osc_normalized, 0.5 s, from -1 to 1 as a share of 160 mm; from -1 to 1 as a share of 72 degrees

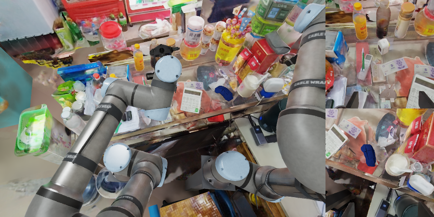R 422 -479 433, 20 16 -97, 62 -78 0, 87. L 359 75 352, 56 9 -82, 23 -97 6, 84. Camera -147 47 994, 46 2 -89, 7 -100 1

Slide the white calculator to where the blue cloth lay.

[0.000, 0.000, 0.000, 0.000, 0.000, 0.000, -0.99, -0.010, 0.039, 0.023, 0.007, -0.003, -0.009, -0.94]
